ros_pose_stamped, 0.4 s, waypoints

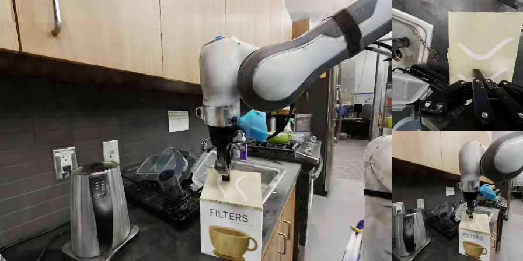R 327 176 200, 14 -25 -96, -44 85 -29, 0. Camera 41 542 387, 74 -66 -11, -67 -74 -3
pose: {position: {x: 0.3274, y: 0.1756, z: 0.2000}, orientation: {x: -0.232, y: 0.962, z: -0.139, w: 0.037}}
gripper: {position: 0.0000}

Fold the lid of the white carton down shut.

pose: {position: {x: 0.3375, y: 0.1572, z: 0.1820}, orientation: {x: -0.244, y: 0.957, z: -0.151, w: 0.038}}
gripper: {position: 0.0004}
